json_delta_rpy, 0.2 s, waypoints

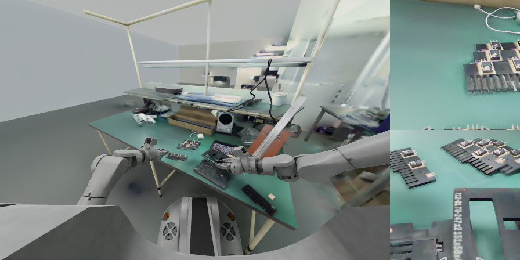R 247 -115 66, 57 61 -55, 73 -68 -1, 17. L 345 234 81, 81 -23 -54, -28 -96 0, 33. Base. Camera -239 24 582, 87 0 -50, 0 -100 0

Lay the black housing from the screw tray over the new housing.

{"right": {"position": {"x": -14.4, "y": 3.1, "z": -0.6}, "rotation": {"roll": 0.2, "pitch": -0.7, "yaw": 2.2}, "grip": 0.00}, "left": {"position": {"x": -0.9, "y": -0.4, "z": -1.0}, "rotation": {"roll": 0.1, "pitch": 0.4, "yaw": -0.3}, "grip": 0.29}, "base": {"forward": -0.1, "left": 0.0, "turn_left": 0.0}}
